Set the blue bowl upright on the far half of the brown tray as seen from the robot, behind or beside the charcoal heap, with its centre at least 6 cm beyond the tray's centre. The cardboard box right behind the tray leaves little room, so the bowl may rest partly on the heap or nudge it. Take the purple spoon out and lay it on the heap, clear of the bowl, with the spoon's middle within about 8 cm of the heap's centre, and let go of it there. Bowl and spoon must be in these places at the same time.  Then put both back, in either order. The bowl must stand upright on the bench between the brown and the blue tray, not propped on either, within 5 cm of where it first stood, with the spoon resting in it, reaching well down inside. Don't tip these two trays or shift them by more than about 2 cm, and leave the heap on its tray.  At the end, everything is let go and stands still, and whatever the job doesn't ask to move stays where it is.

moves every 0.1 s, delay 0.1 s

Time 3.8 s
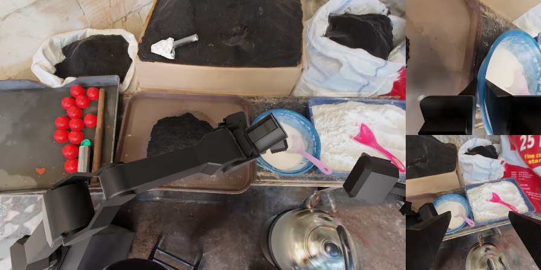C568 R578593277519566573597501474087 L534649306538582542588454509005

L499472501
L500471502
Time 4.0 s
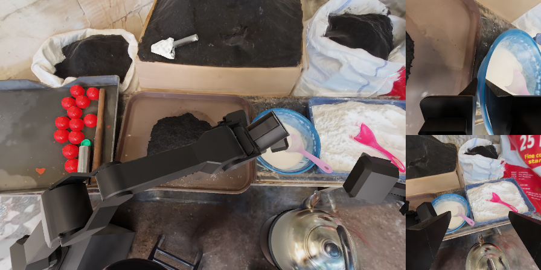C568 R578593277519566573597501474087 L534646306538583541589455509005

L500475501
L500486500
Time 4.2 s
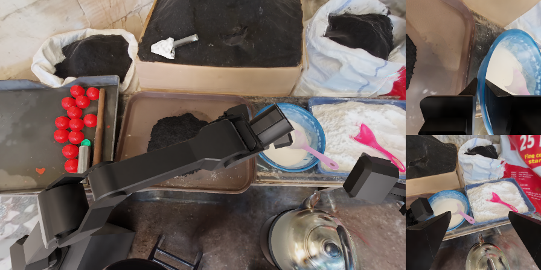C568 R578593277519566573597501474087 L534640306538583541588454509005

L501493500
L501496500
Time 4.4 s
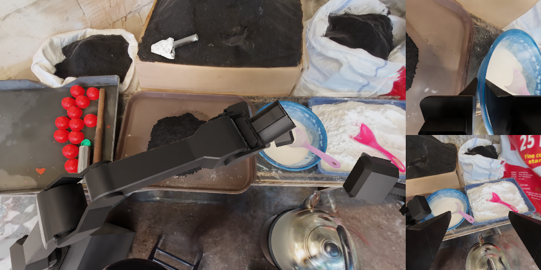C568 R578593277519566573597501474087 L534638306538583541589454509005

L501496500
L501497500
L501498501
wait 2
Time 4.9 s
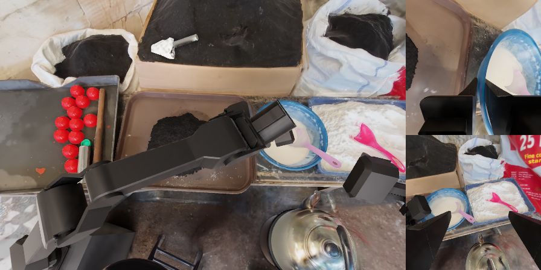C568 R578593277519566573597501474087 L534638306538582542588454509005

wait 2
L493500504
L487499507
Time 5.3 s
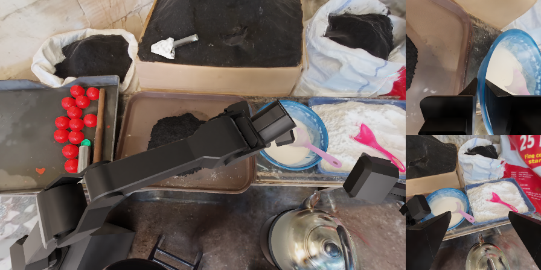C568 R578593277519566573597501474087 L534638306539582542588454509005

L478500512
L473501515
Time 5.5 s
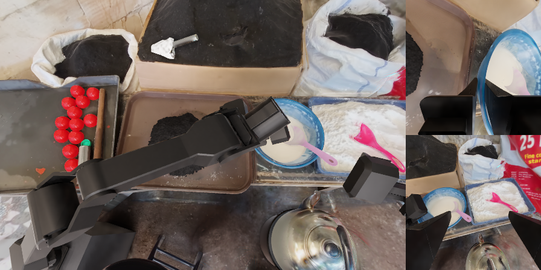C568 R578593277519566573597501474087 L530638308539582542588454509005

L466501519
L461501522499500499495
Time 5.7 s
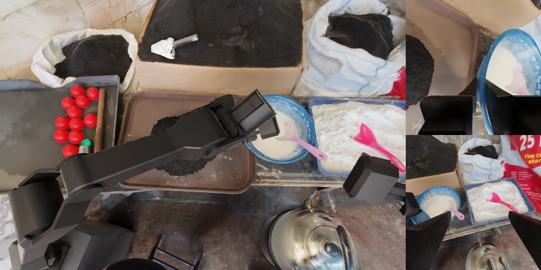C568 R578593277519566573597501474087 L523637312539582542588454510005

L456500525
L454500525
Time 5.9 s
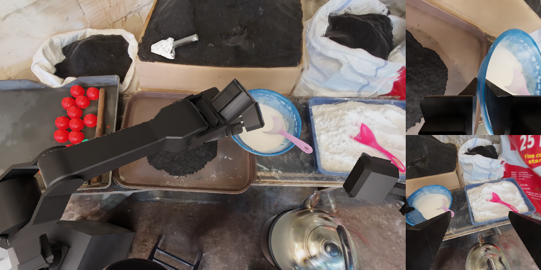C568 R578593277519566573597501474087 L516637316539582541588453510005

L456503524
L459505524
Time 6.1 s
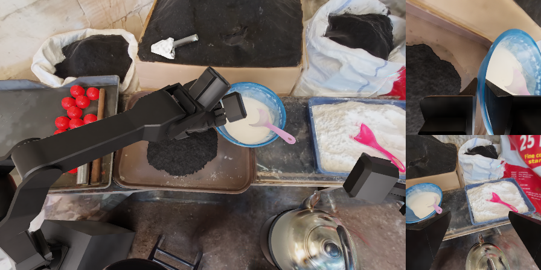C568 R578593277519566573597501474087 L507637321540582541587452511005

L470511520
L480516516
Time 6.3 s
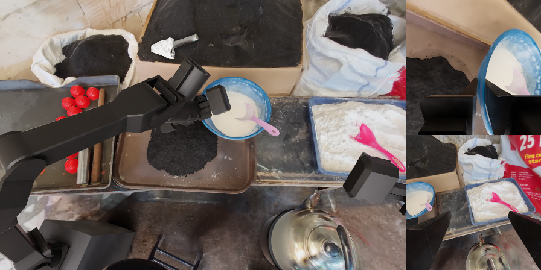C568 R578593277519566573597501474087 L499638325540582541587452511005

L492519510
L498519507
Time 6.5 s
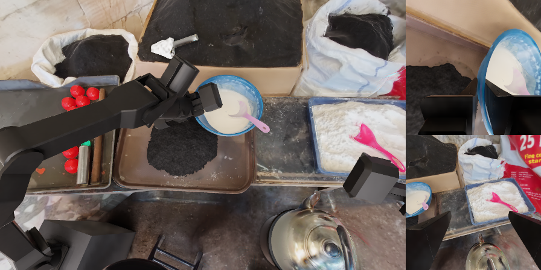C568 R578593277519566573597501474087 L495641328540582541587452511005

L500512503
L500504501
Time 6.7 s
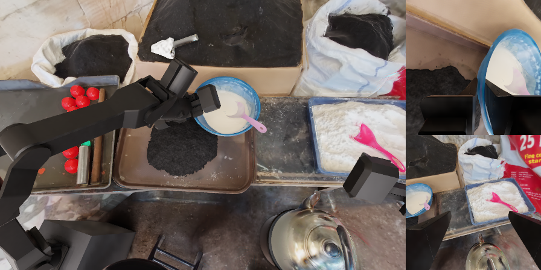C568 R578593277519566573597501474087 L495644329540582541587452511005

hold
hold
